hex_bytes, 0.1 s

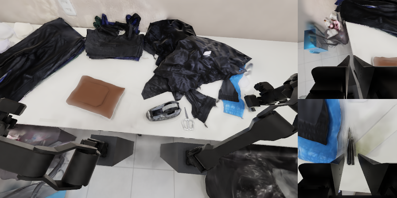R 592 630 215, 2 100 1, 99 -2 11, 34. L -492 438 56, -48 87 14, 28 0 96, 9. Camera 667, 1 93 36, 100 -1 0

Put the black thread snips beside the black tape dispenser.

7FD800846800800808980800800800800800800E52
